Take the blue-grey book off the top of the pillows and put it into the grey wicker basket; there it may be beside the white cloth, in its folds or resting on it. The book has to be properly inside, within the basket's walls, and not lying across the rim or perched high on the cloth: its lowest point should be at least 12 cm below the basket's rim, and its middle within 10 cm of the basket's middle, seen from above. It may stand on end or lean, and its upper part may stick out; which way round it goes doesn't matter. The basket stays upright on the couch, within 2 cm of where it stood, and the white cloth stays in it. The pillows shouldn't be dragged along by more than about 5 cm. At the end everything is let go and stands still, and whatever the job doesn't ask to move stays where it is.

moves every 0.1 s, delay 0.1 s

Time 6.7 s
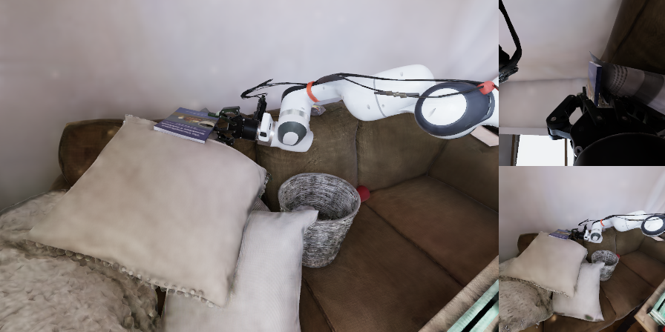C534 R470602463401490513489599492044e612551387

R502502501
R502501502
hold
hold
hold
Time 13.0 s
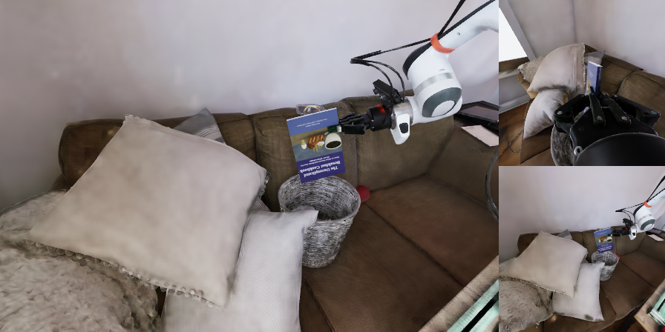C534 R568592442406534504508510599010e655481364

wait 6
R500508501
R501515501
R502530500
R504544500
R506555501
R507560503
R507562505
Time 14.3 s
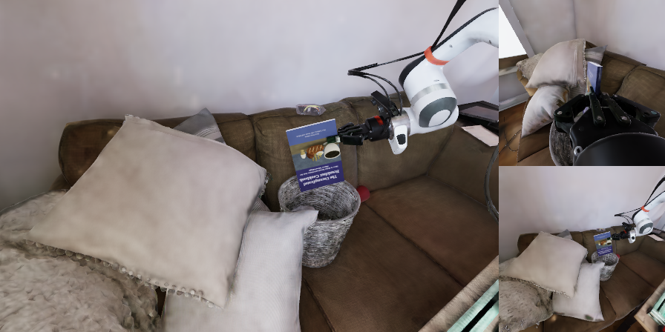C534 R569602440406534504508509599010e654485369

R506560508
R504558509
R504557509
R503551509
R503545508
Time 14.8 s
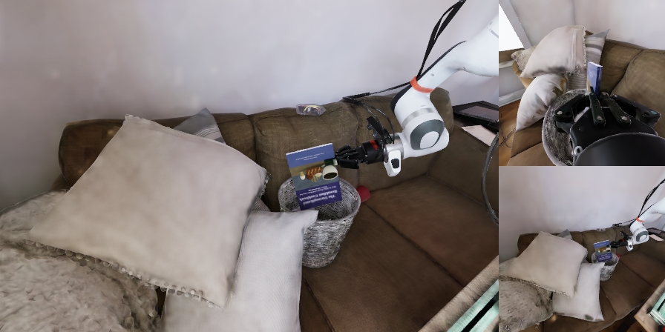C534 R572623439406535504508510599010e652494381

R503537508
R503531508
R502525508
R502521507
R501515506
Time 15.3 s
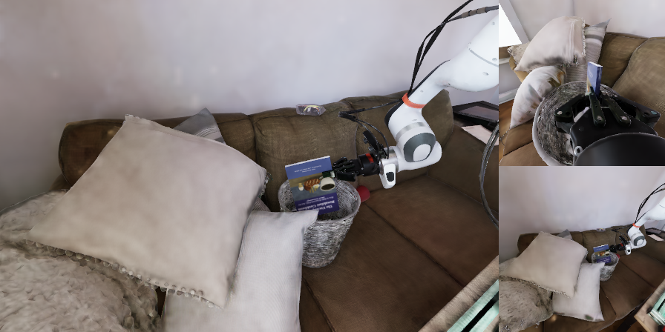C534 R573634440406535504508510599010e651503389

R501511505
R502507505
R502506504
R502505503
R502504502
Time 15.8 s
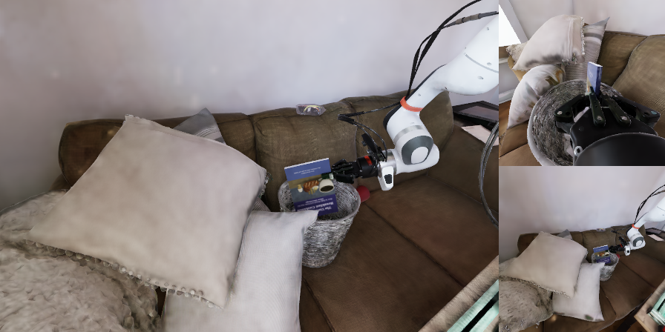C534 R573636441406534504508510599010e651505391

R501503500
hold
hold
R500499498
R500499498
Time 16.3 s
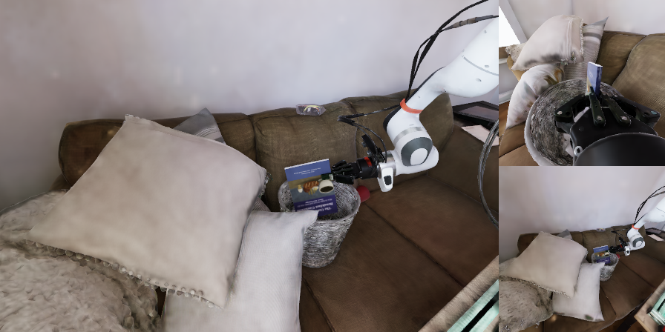C534 R573638441406534505508510599010e652506392

R500499498
R500499498
R500499498
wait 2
R500498499499500499540
R500498500499500499540
R500498500499500499540
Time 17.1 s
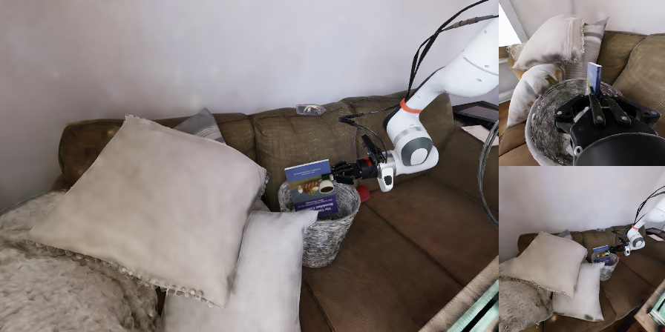C534 R573637441406534504507510599015e652506392

R500499499499500499540
R504498498499500499540
R509497497499500499540
R518493496499500499540
R527488496499501499531
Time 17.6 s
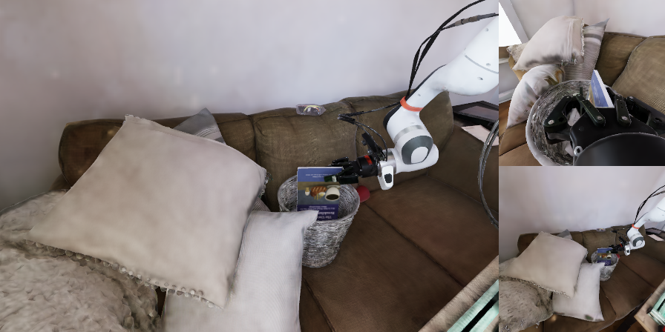C534 R573636442406534503507509599063e652505391

R536481495499501500522
R542475495499501500512
R542465494
R540457493
R535451492
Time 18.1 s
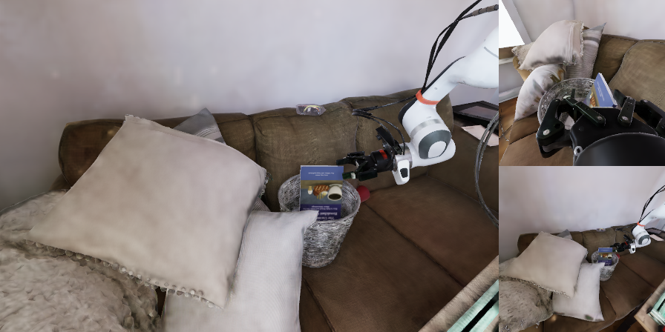C534 R585629442406534503507509599089e657499387

R531449491
R525455491
R520463491
R513477491
R508489492
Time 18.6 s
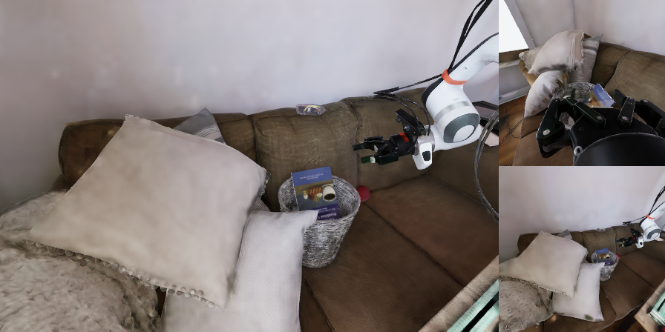C534 R595613442406534503507509599089e661489376

R505497494
R504501495
R504501497
R504501498
R503500499
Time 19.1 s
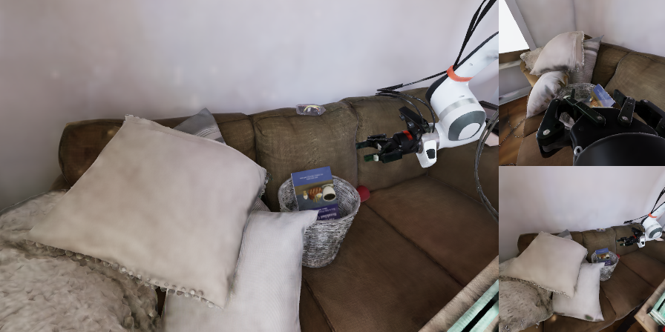C534 R596611440406535503507510599089e662487374

R502500499
hold
hold
hold
hold
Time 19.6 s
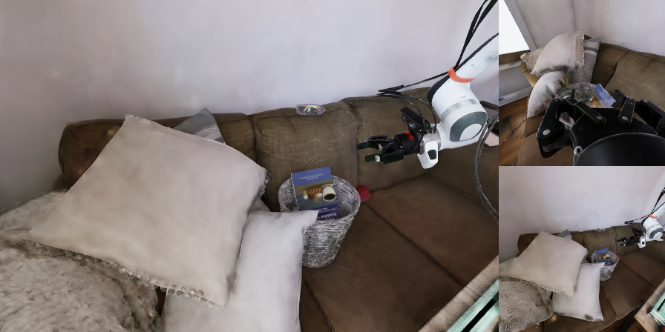C534 R596611440406534504508510599089e662487374

hold
hold
hold
hold
hold
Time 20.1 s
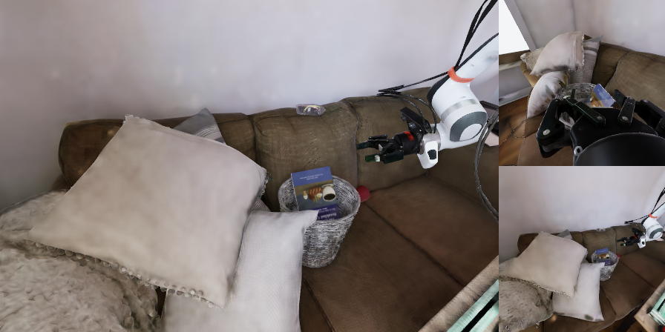C534 R596611440406534504508510599089e662487374

hold
hold
hold
hold
hold
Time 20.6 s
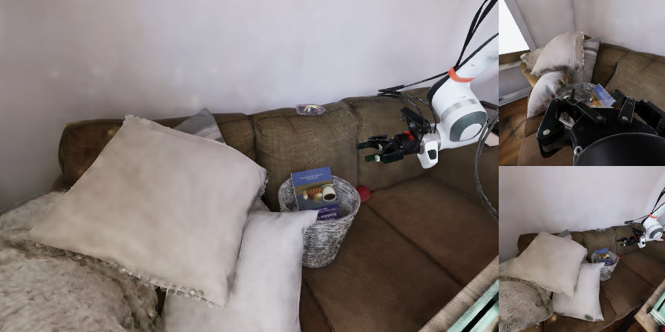C534 R596611440406534504508510599089e662487374

done
